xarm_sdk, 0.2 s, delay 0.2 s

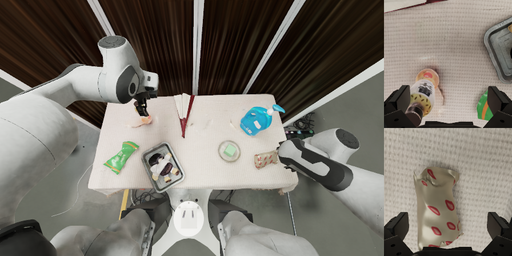R 329 -486 130, 1 1 -100, -97 -23 -1, 85. L 531 196 273, 0 0 -100, -100 -6 0, 85. Camera 182 -19 861, 38 0 -92, 2 -100 1
right.set_servo_cartesian([328.6, -485.8, 130.1, -179.5, 0.3, -76.8])
right.set_gripper_position(849)
left.set_servo_cartesian([531.3, 196.0, 273.3, 179.8, 0.1, -86.6])
left.set_gripper_position(848)

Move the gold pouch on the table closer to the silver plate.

right.set_servo_cartesian([330.1, -485.8, 128.3, -180.1, -0.2, -77.0])
right.set_gripper_position(850)
left.set_servo_cartesian([531.0, 195.8, 273.5, 179.8, 0.1, -86.6])
left.set_gripper_position(849)
